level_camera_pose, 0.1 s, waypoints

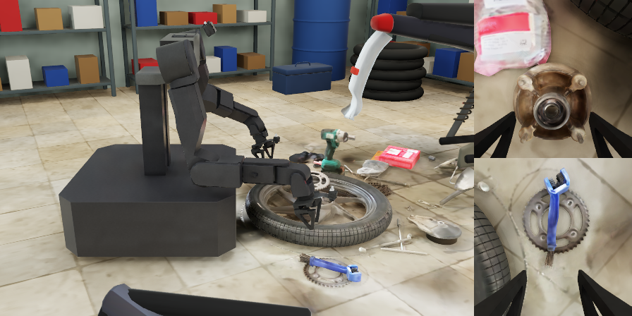R 252 736 1395, 29 95 -12, -41 1 -91, 54. L 148 811 2205, 29 93 -20, -57 1 -82, 79. Base. Camera 908, 0 34 94, 100 0 0
R563684599529595488459501409054 L537703801529593480443501418079 B500500500

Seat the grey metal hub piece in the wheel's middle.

R563684599529595487458501409055 L536706802529594481444501417078 B499501500
